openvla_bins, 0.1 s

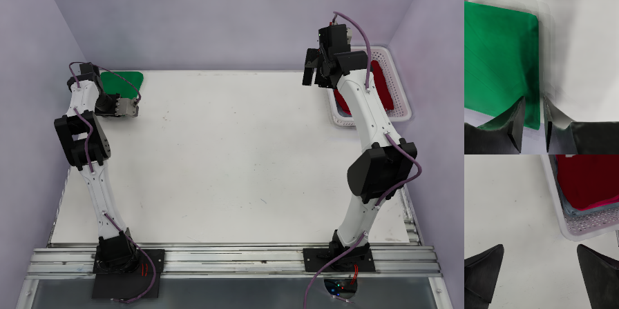R 283 -215 926, 25 -22 94, 96 16 -21, 89. L -474 -157 1163, 2 22 98, -5 97 -22, 21. Camera 960, 0 -48 -88

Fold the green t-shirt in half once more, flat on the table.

128 128 128 128 128 128 255 128 128 128 128 129 128 0
